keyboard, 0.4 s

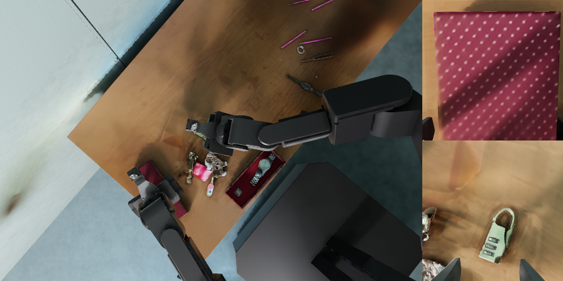R -6 925 102, -46 88 8, 18 1 98, 44. L -152 965 -49, -19 94 28, 81 -1 59, 86. Camera 981, 0 100 9, 100 0 0

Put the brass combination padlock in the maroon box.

R> a11 f31 w6
